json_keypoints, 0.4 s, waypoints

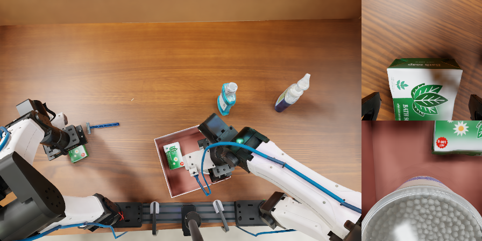R 153 -57 84, -5 27 -96, 95 31 4, 79. L 220 395 28, 1 1 -100, 45 -90 0, 81. Camera 64 29 787, 30 -1 -95, -1 -100 0
{"right": {"points": [159.3, -88.7, 199.5, 106.1, -72.3, 82.1, 200.4, -41.5, 85.7]}, "left": {"points": [218.2, 394.0, 148.0, 242.4, 349.2, 28.0, 197.3, 440.0, 27.9]}}

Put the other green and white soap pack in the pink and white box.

{"right": {"points": [164.9, -84.2, 178.6, 115.2, -68.4, 62.4, 197.3, -43.1, 62.4]}, "left": {"points": [213.1, 390.7, 138.0, 232.1, 348.1, 18.1, 190.5, 431.0, 18.0]}}
